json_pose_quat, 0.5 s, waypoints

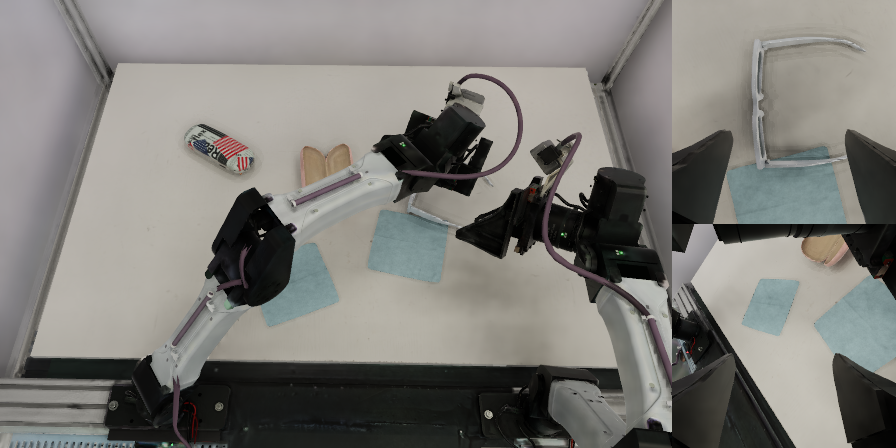R 237 -175 217, 49 83 -25, 61 -54 -58, 72. L 408 -152 127, 69 -33 -65, -43 -90 -1, 85. Camera -176 17 938, 49 2 -87, 3 -100 -1
{"right": {"position": [0.237, -0.175, 0.217], "rotation": [0.456, -0.776, -0.155, -0.406], "gripper": 0.072}, "left": {"position": [0.408, -0.152, 0.127], "rotation": [0.089, 0.884, -0.205, 0.410], "gripper": 0.085}}

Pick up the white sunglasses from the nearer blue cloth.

{"right": {"position": [0.229, -0.173, 0.212], "rotation": [0.469, -0.780, -0.145, -0.388], "gripper": 0.073}, "left": {"position": [0.409, -0.149, 0.122], "rotation": [0.084, 0.890, -0.196, 0.402]}}
